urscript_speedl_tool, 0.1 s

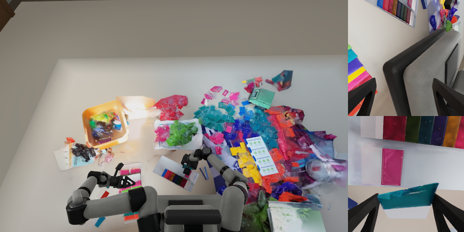R 77 1396 495, -19 98 -12, -92 -13 36, 64. L -278 1253 338, 81 59 3, 58 -79 -17, 68. Camera 1465, -1 83 55, 100 2 0

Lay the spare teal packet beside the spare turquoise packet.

speedl(in_tool([0.089, 0.076, -0.069, -0.33, 0.53, 0.34]), a=5) # right
rq_move(88) # right
speedl(in_tool([0.073, 0.033, 0.059, -0.38, 0.19, 0.04]), a=5) # left
rq_move(85) # left
